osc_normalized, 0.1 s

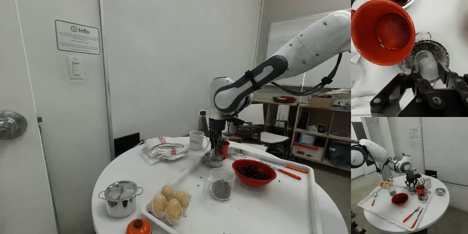R 753 -83 72, 0 0 -100, -75 66 0, 36. Camera 422 612 424, 62 -74 -24, -76 -64 3

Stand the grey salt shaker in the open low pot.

[-0.001, -0.003, 0.001, 0.000, 0.000, 0.000, 0.99]
